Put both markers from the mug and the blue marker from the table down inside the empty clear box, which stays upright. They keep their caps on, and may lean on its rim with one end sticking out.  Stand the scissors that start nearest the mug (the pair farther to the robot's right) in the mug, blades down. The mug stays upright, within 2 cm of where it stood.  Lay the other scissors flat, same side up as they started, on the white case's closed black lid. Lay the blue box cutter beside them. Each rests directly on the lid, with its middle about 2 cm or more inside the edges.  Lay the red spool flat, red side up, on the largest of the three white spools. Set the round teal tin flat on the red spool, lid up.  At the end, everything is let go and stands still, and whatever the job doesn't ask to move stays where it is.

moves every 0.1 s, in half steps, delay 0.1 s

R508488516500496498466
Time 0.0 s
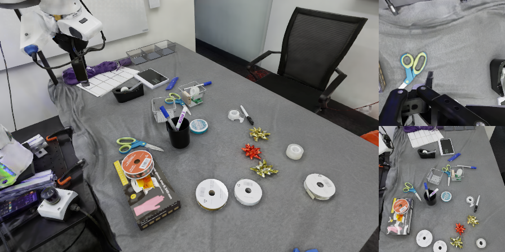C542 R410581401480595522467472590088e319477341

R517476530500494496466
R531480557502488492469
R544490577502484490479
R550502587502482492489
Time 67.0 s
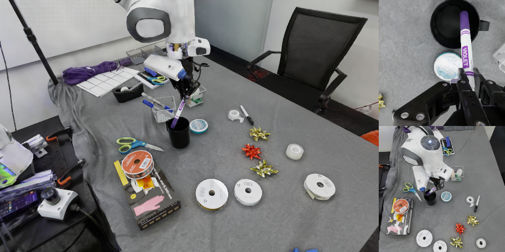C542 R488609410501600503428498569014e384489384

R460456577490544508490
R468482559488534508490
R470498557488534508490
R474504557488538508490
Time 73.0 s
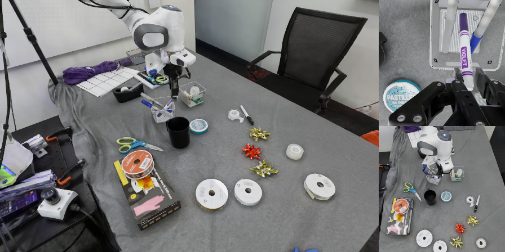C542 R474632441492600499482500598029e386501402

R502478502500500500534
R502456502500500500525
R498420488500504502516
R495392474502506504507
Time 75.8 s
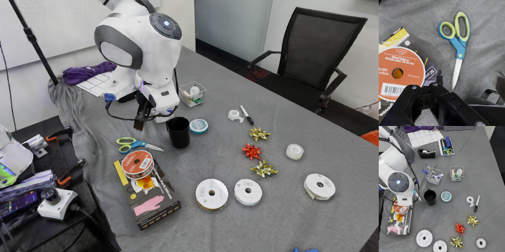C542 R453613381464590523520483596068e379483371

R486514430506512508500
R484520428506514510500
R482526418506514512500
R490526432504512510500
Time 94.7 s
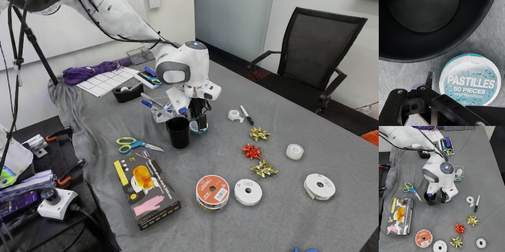C542 R498653416498600499468501595088e403520399

R516516512502492496500
R516510514502494496500
R516506514502494496500
R514504514504494496500
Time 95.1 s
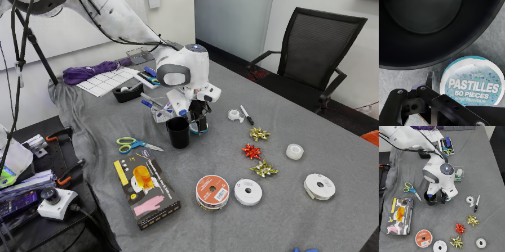C542 R498655416498600498468501595088e404521400

R514504514504494498500
R512506512502494498500
R508504506
R506504502
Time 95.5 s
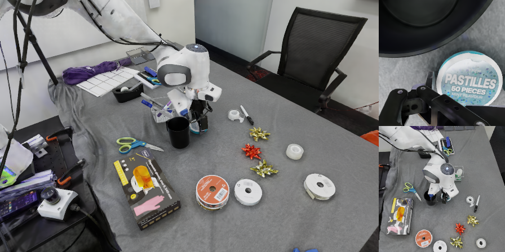C542 R499655418499600500466500594088e404522399

hold
hold
hold
hold
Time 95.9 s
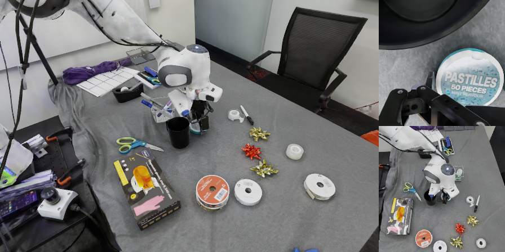C542 R500656418500600500465500594088e404523399

hold
hold
R498498500500500500460
R498498500500500500460
R498498500500500500460
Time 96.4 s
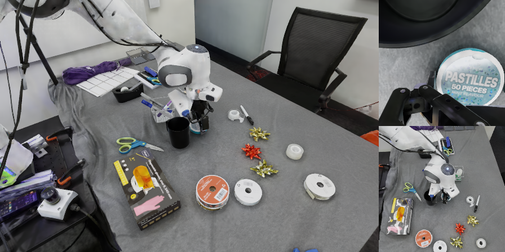C542 R500656418500600500465500594081e404523399

R498498500500500500460
R498474498500500500460
R498452498500500500460
R496408500
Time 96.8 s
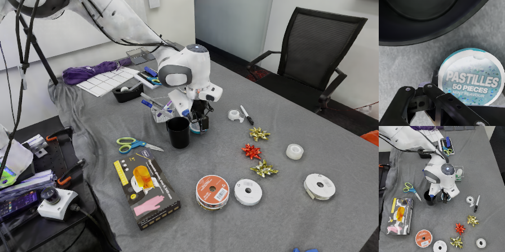C542 R500655418500600499464501593078e404522399

R494370498
R486342482
R479332465500504506490
R474350427500506506490
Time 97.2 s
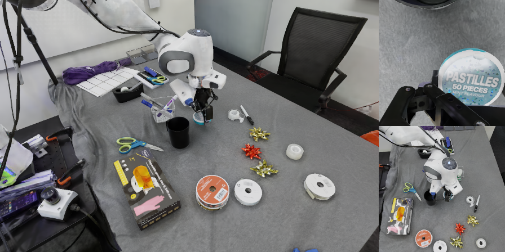C542 R505640418503600500463501593077e402515397

R471376397500506508490
R469416385500504508490
R471446387500502508490
R473464395500500506490
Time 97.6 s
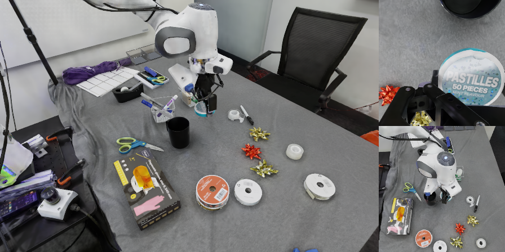C542 R506623404503600499465501594077e398505391

R472476431502498506490
R472480435502498506490
R476480431502498506490
R478480419502498506490
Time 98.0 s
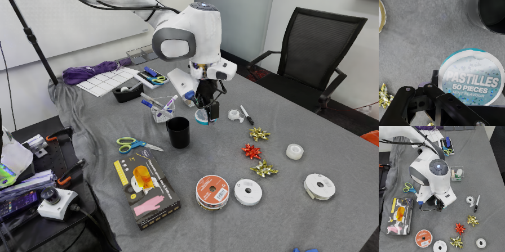C542 R507620391502600499465502594077e398502385

R480480433
R480484429502500506490
R480486427502500506490
R480490417502500506490
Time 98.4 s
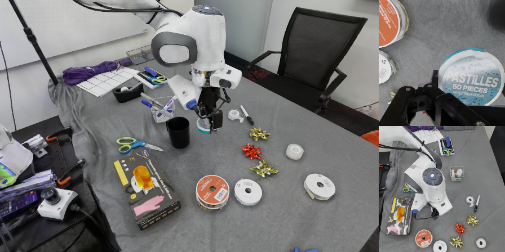C542 R508620379502600499465502594077e399502382

R480490437504498506490
R480494433504498506490
R482500432504498504490
R486504424
